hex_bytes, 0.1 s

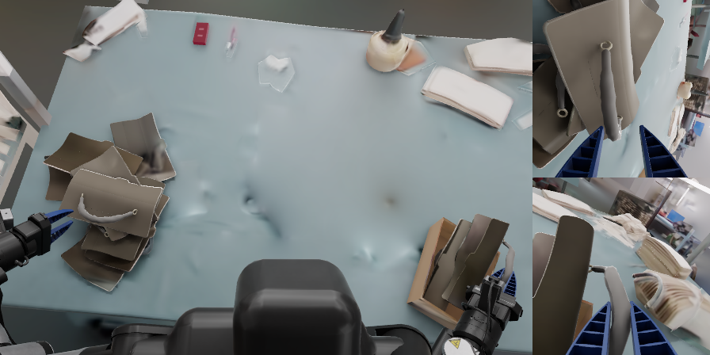R 633 1033 197, 65 18 74, 71 -49 -51, 17. L -515 1034 345, 47 58 66, 26 -81 53, 34. Camera 1252, 1 91 41, 100 -1 0

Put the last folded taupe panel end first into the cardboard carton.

7E07F180C800800800FFF800800800800800800AA9
